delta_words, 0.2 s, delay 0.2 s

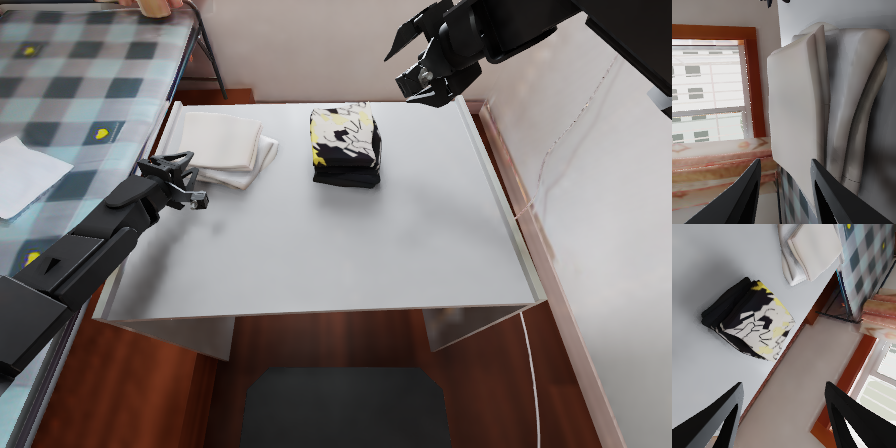R 100 275 413, -51 74 44, -56 -67 49, 64. L -313 490 436, 34 25 91, -9 97 -23, 39. Base. Camera 572, 0 86 50, 100 0 0

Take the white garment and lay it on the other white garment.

R tipaway 0 open 1 L left 2 up 7 near 6 tipaway 0 open 1
